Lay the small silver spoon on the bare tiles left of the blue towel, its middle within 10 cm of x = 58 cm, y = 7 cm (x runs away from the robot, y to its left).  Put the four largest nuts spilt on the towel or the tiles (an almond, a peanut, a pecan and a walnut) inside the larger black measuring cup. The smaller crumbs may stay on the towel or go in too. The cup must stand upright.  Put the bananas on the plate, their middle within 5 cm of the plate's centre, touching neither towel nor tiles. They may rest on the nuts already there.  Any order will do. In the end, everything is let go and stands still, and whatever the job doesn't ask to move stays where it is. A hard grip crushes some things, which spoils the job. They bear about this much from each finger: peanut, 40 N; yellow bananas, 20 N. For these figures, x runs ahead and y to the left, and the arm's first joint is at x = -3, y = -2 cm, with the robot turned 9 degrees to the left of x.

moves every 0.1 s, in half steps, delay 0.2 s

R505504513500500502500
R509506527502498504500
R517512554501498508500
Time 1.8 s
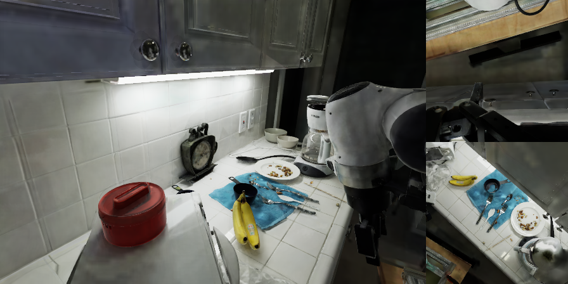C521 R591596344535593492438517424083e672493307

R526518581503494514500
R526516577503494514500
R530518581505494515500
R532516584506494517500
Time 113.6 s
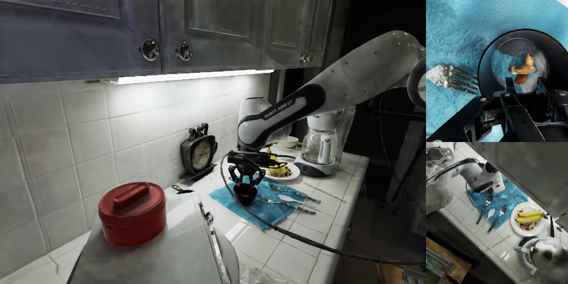C521 R533617437500600501402500521025e608505354

R513444487498502498540
R513460487498502498540
R507478491498502498538
R505492490498500498529
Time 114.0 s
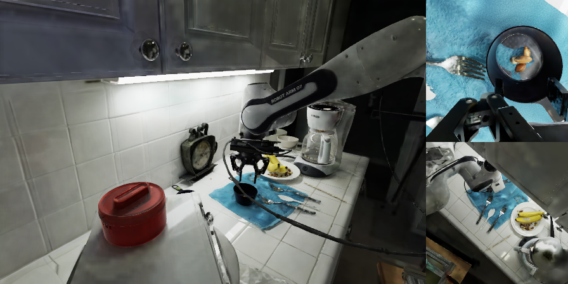C521 R534607436500600500402500521054e611502352

R503500492498500498520
R503502492498500498512
R503502492
R501502494
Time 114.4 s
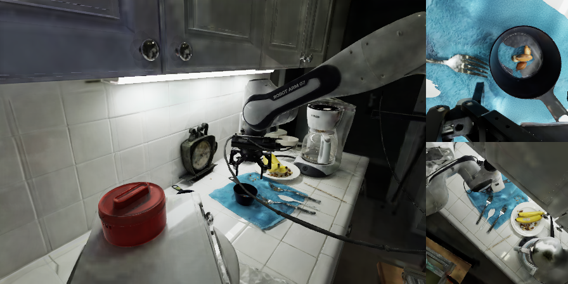C521 R535606436500600500402500521083e612501351

R501502494
hold
hold
hold
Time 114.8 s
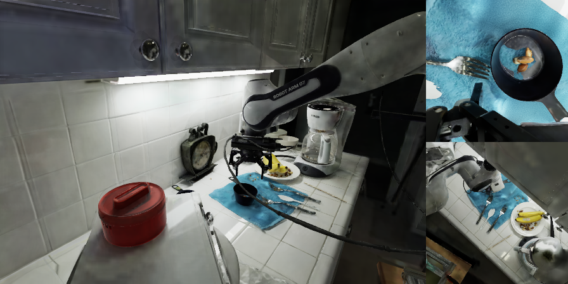C521 R535606435500600500402501521083e612501351

hold
hold
hold
hold
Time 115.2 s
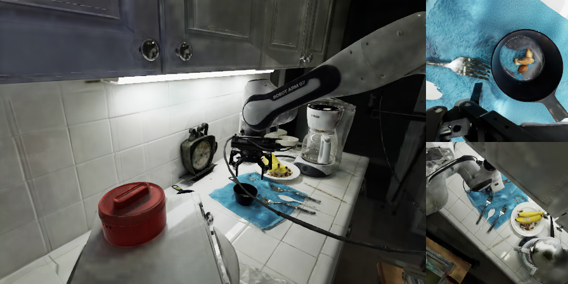C521 R535606435501600500402501521083e612501351

hold
hold
hold
hold
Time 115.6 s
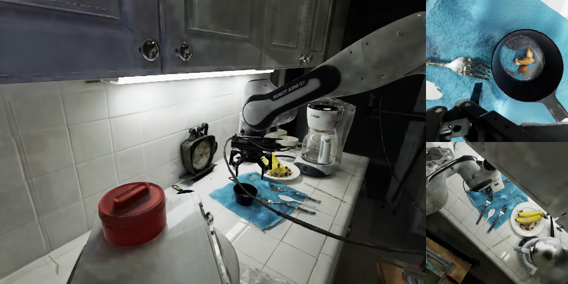C521 R535606435501600500402501521083e612501351

hold
hold
hold
hold
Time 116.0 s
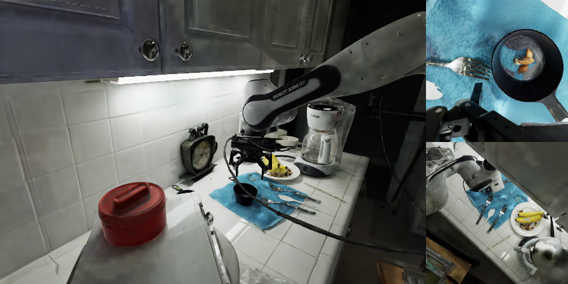C521 R535606435501600500402501521083e612501351

done
